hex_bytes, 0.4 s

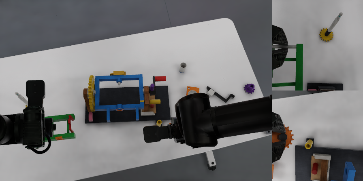R 141 995 245, -4 96 26, -13 -27 96, 18. L -308 899 216, -23 95 21, 97 21 11, 7. Camera 1099, 0 93 37, 100 0 0

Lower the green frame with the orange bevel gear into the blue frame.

8847E679C6A190C75EF829058765F57F37F182DFFF
